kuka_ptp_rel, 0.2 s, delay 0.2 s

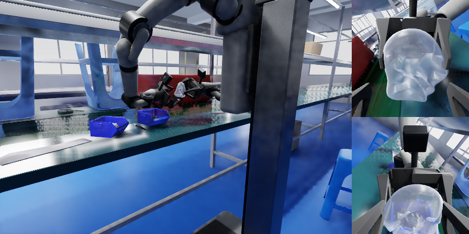R joints 30 31 -11 -128 -1 -32 -68, 285 48 168, -1 100 0, 87 1 50, 63. L joints -37 50 -80 -74 5 -73 -9, 305 70 144, 2 -100 -1, -87 -1 -49, 87. Camera -455 676 237, 76 -61 -21, -62 -78 0

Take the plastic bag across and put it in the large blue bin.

R: GRIP(58.0)
L: PTP_REL {A1 -0.04, A2 -0.04, A3 -0.06, A4 -0.15, A5 -0.04, A6 0.10, A7 0.09}
L: GRIP(81.6)
